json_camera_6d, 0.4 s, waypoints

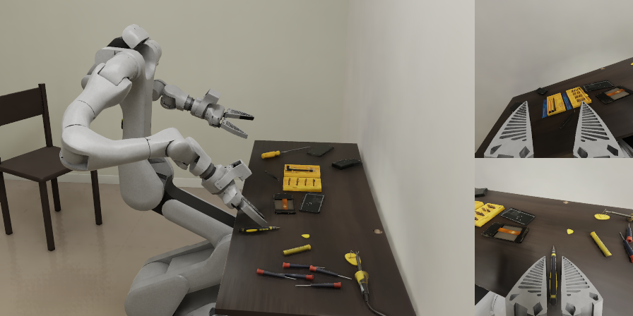R 76 199 1697, 67 64 37, 19 34 -92, 34. L 45 -126 2115, 93 36 2, -21 60 -77, 119. Camera 811, 0 -94 -34
{"right": {"position": [0.076, 0.199, 1.697], "rotation": [0.718, -0.688, -0.105, 0.190, 0.339, -0.921], "gripper": 0.034}, "left": {"position": [0.045, -0.126, 2.115], "rotation": [0.294, -0.716, -0.634, -0.212, 0.598, -0.773], "gripper": 0.119}}

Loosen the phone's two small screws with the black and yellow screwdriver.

{"right": {"position": [0.075, 0.211, 1.703], "rotation": [0.720, -0.686, -0.107, 0.188, 0.341, -0.921], "gripper": 0.036}, "left": {"position": [0.045, -0.126, 2.115], "rotation": [0.294, -0.716, -0.634, -0.212, 0.598, -0.773], "gripper": 0.119}}
